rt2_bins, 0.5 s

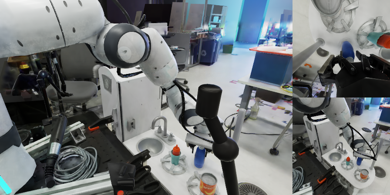R 712 -66 73, 11 8 -99, -54 84 0, 58. Camera 126 -460 677, 51 75 -42, 83 -56 0

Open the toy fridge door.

0 123 124 171 127 127 127 0
